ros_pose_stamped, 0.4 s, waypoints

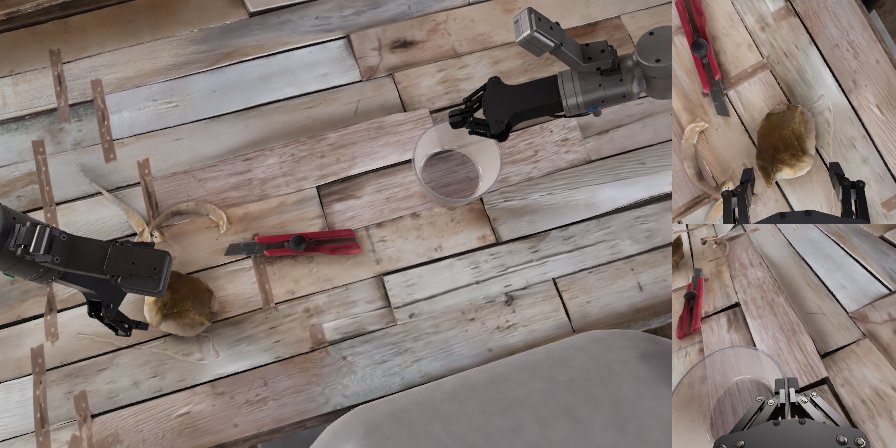R 460 -195 64, 21 86 -47, 94 -30 -14, 3. L 327 242 97, -18 -38 -91, -90 43 0, 72. Camera 130 64 814, 29 -8 -95, -27 -96 0
right_pose: {position: {x: 0.4598, y: -0.1952, z: 0.0638}, orientation: {x: -0.714, y: -0.474, z: -0.378, w: 0.351}}
right_gripper: {position: 0.0032}
left_pose: {position: {x: 0.3274, y: 0.2418, z: 0.0968}, orientation: {x: 0.523, y: -0.825, z: 0.114, w: 0.182}}
left_gripper: {position: 0.0718}

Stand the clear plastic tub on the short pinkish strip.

right_pose: {position: {x: 0.4609, y: -0.1914, z: 0.0618}, orientation: {x: -0.711, y: -0.476, z: -0.380, w: 0.353}}
right_gripper: {position: 0.0000}
left_pose: {position: {x: 0.3274, y: 0.2436, z: 0.0974}, orientation: {x: 0.526, y: -0.823, z: 0.115, w: 0.182}}
left_gripper: {position: 0.0724}
